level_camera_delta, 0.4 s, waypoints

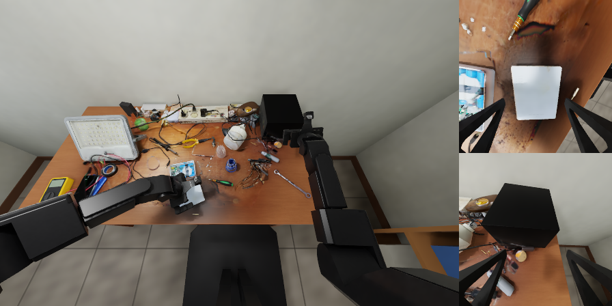R 293 502 395, 8 53 85, 99 -13 -2, 99. L -179 629 154, 23 97 10, 39 0 -92, 99. Base. Camera 668, 0 87 50, 100 0 0

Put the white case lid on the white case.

L500510502500500500501 B500500499
